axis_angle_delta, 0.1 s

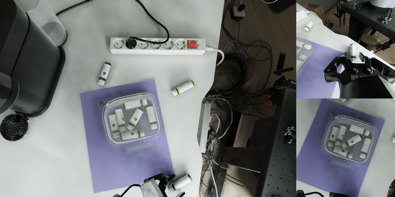R 418 140 17, -49 -54 -68, -74 68 -1, 56. Camera 537 54 798, 6 -19 -98, -95 -31 0

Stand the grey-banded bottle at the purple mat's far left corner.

position: -0.1 0.2 0.3; rotation: 0.87 0.08 -0.48 0.8
